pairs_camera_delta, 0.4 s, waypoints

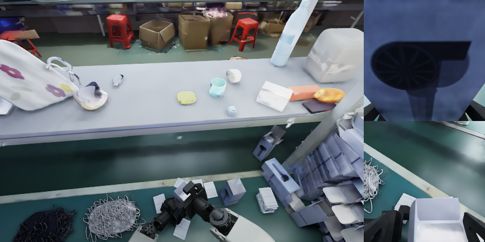R 5 309 761, -60 -13 79, 72 -51 47, 87. L -2 409 890, 68 -29 68, 70 55 -46, 67. Base. Camera 990, 2 -66 -75

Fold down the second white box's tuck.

R: position x=+11 y=-1 z=+16 rotation rx=+0.0 ry=+0.3 rz=+0.0 grip=+2 | L: rotation rx=+0.1 ry=+0.0 rz=+0.0 grip=-3 | base forward=+0 left=+0 turn_left=+0.0
